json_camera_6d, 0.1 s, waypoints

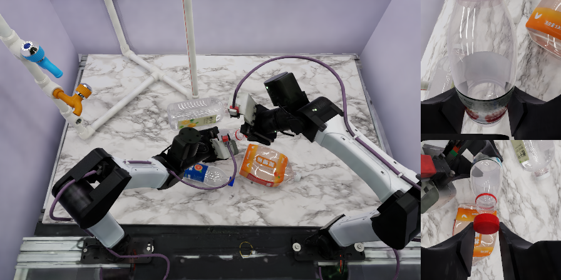R 111 -21 863, -61 12 79, 20 -93 30, 31. L 25 -4 985, 71 -36 60, 36 92 13, 49. Camera 957, 0 -49 -87
{"right": {"position": [0.111, -0.021, 0.863], "rotation": [-0.768, -0.340, -0.543, 0.204, -0.933, 0.296], "gripper": 0.031}, "left": {"position": [0.025, -0.004, 0.985], "rotation": [0.605, -0.121, -0.787, 0.359, 0.924, 0.134], "gripper": 0.049}}

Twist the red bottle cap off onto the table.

{"right": {"position": [0.109, -0.021, 0.865], "rotation": [-0.762, -0.350, -0.544, 0.209, -0.929, 0.305], "gripper": 0.000}, "left": {"position": [0.024, -0.005, 0.986], "rotation": [0.612, -0.120, -0.782, 0.360, 0.922, 0.140], "gripper": 0.007}}
